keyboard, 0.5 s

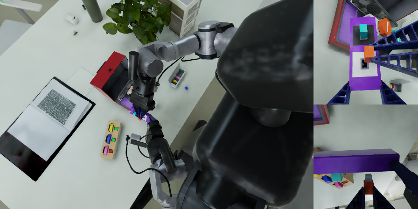R -79 761 154, -13 85 -51, 86 -16 -49, 12. L -40 789 149, -30 56 77, 21 -75 62, 40. Camera 918, 0 96 27, 100 0 0

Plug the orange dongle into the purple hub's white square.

R> d3 f6 w1 x12 L> x40
